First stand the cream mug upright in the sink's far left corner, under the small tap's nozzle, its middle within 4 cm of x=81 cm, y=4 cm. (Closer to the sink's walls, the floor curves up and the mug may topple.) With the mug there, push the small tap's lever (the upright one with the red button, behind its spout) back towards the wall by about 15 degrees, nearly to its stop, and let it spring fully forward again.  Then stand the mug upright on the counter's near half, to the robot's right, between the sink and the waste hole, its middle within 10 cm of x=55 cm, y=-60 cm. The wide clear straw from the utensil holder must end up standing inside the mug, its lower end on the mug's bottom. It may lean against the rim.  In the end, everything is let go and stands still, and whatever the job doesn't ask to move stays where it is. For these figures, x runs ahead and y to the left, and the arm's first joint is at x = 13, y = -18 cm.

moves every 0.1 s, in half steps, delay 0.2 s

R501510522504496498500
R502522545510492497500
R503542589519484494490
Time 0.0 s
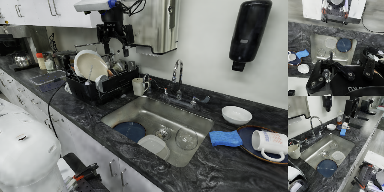C527 R475534395500600501415500553087e415477292

R502562624526478493490
R500576650532474492485
R499584665534472491492
R501584668534470491486
R500584671535468493492
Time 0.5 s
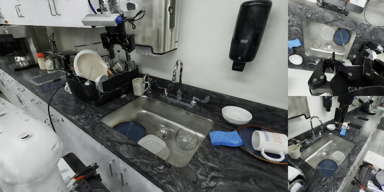C527 R476544417506598517410498543069e419475298

R503582672536468492487
R503582674536468492492
R504582675535470490487
R504582675535470490492
R506582674535470490488
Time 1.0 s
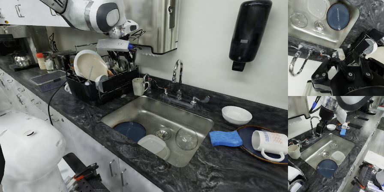C527 R476560447507591540403497523050e428473315

R509580675534470491494
R511580658529474491494
R513580645525478491500
R511572620519484492500
R510564602515486494500
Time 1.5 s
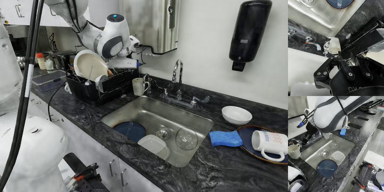C527 R476576474503581558400499506036e438477338

R513546577511490496500
R514530563510492497500
R515510544508496498500
R510496531508498498500
R507490521508500498500
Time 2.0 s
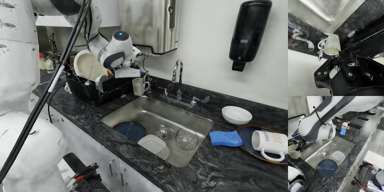C527 R476588485500579561400501499036e444484352

R505488518506500499500
R505488513
R507490512
R506492511
R504498507
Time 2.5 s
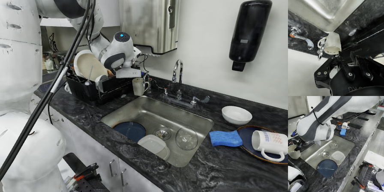C527 R476587487500578563400501499036e445485353

R503500505
hold
hold
hold
hold
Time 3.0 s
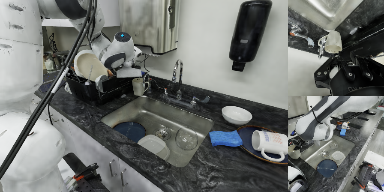C527 R477587488501577564400502499036e445486354

hold
R500516513
R502534529
R505554547
R508570561
R509576570
R506578574
R504568571
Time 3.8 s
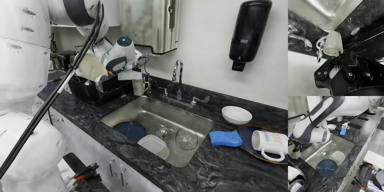C527 R478595494500577564400500500036e448491360

R502562563
R504556545
R505540534
R504524525
R502516517
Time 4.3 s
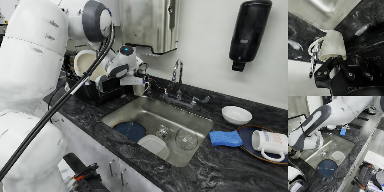C527 R478604503499577564400500499036e451500369

R501510511498498496464
R501506506498498496464
R500506504497498495468
R498506501497498495477
R497508499495498496486
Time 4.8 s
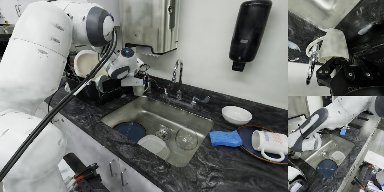C527 R478606506500576565400500499019e452503372

R499508498496500497488
R499508498497500499488
R501508497498500501488
R501508497
R501508497
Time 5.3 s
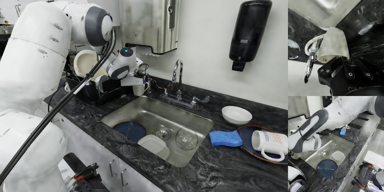C527 R478606506501576564400502498012e451503372

R500508496
R500506496
R500506496
R500506496
R500508496
R500508496
R500506496
R500506496
R500506496
R500506496
R497494499
R495480503
R488476502501490502490
R481472503501484502490
R474470503504476503490
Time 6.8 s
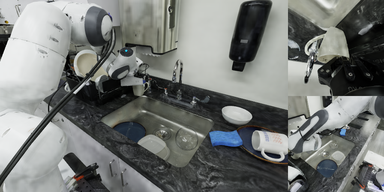C527 R478606507501577564400502498012e451503372

R471470505505472502490
R468468504507468501490
R468468504508468502490
R462468498508468502490
R456466490508468502490
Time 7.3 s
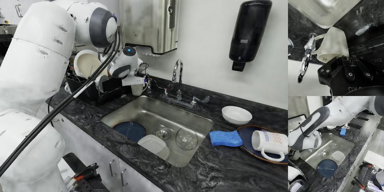C527 R475605506491576564401502485012e455503370

R449466473505474502490
R442466456502482499490
R438464440500488500490
R433462427499490498490
R437460414498492496490
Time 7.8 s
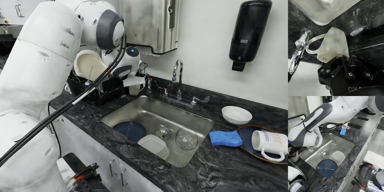C527 R468605504482576563404501472012e460501367

R446458404498494496490
R485458390500500496490
R522460381501506493490
R558462373501510493490
R578466371502512492490
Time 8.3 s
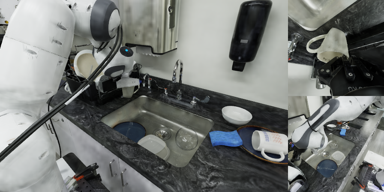C527 R461604491480577561404498471011e459495359

R584478382502512492490
R583490393504512491490
R563520432506508490490
R544546467508504489490
R524570503511502492490
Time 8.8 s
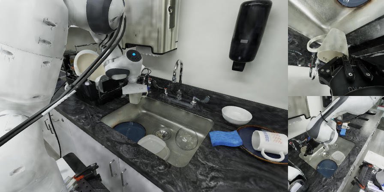C527 R476605474484577562402498478010e465491350

R515584528512500493490
R516590542514500497490
R526586552514500497490
R532576555514500497490
R536566553514500497490
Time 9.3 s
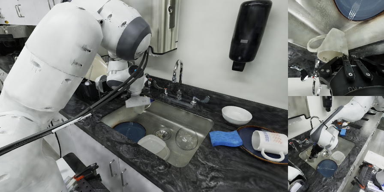C527 R480625471487576564402501480010e482506351

R533546548511500496490
R530530543511500494490
R525510534509500491490
R520496528506500490490
R514496517504500491490
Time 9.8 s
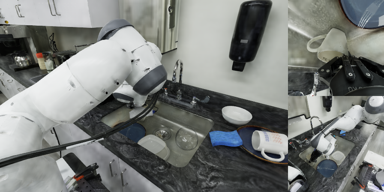C527 R483640477486573567402500480011e493525354

R511500512504498491490
R509506509503498494490
R509512509503498494490
R510510506
R509510504
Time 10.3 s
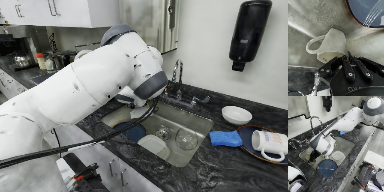C527 R484641478487573567402501480011e494528355

R508508502
R508508502
R510508501
R510508501
R510508501
R508508502
R509504500494500494490
R508502498486500492490
R507506496481500490490
R507508492478502489490
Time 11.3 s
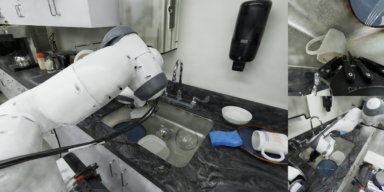C527 R484641479488573567402502480011e492527357

R510508490482502492490
R512510484487502493490e448460530
R511508483492502498532
R511508483496502500532
R509506484496500500530
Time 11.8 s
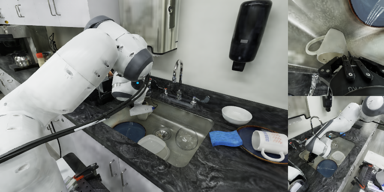C527 R484642480492579561402506479012e482520365

R505494493498500501521
R500484500500500500512
R497480504
R497480504
R498480501
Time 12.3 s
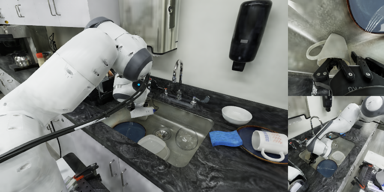C527 R485646478492580559402505480042e482520365

R499484498
R501488497
R500494496
R499500494
R498502492
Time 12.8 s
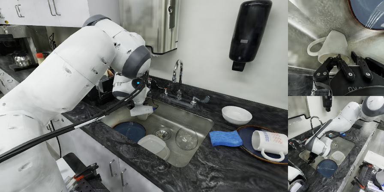C527 R485643479492580560402505480042e481519365

R498504492
R499502494
R502500495
R504500498
hold
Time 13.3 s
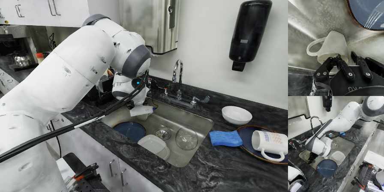C527 R485643478492580559402505480042e480518365

hold
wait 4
R498476496
R500452491
R501416486497498499500
R502388478494498497500
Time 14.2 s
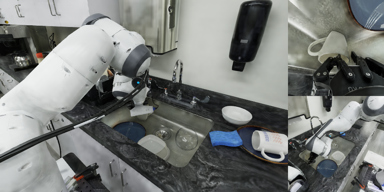C527 R485642478492580560402506479042e478515365

R500386475484496491500
R494408481483498489500
R486412483477496483500
R481426483471492480500
R485434481464488476500
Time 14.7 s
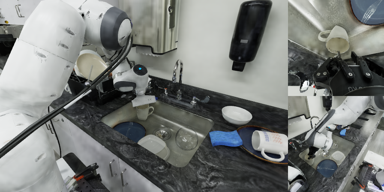C527 R487624476493584554404508475042e462500363

R488432486464488472500
R489430492466488466500
R486426512476490456491
R483422532484490450491
R475426559501494443484
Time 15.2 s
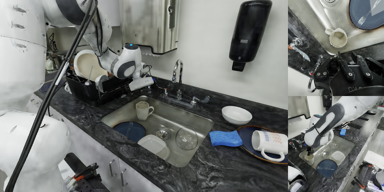C527 R486609473506594535409520464039e441490361

R472432579512494439490
R470436596523494437483
R471444605529492436490
R479458616532492437483
R487466626534492436491
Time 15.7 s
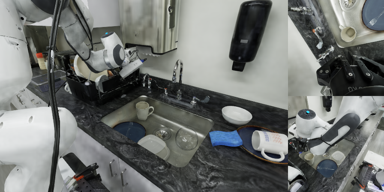C527 R484593482538584538422551465012e425490361

R511490637535492442490
R532508647532492446500
R541528637526490456500e439662613
R543542625520490466500e471652602
R526544606515488474500
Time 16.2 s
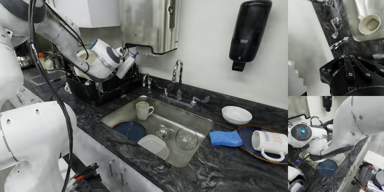C527 R488588495558565549437574477001e408501370

R513540591510488481500
R494530572508488486500
R478522560507486492500
R469518551505486493500
R465518544504486495500
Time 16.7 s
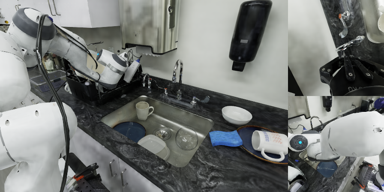C527 R498592505566554552446583483001e406516381

R466520541503488496500
R466522539503488496500
R473524533501490497500
R480524522501494497500
R489518513
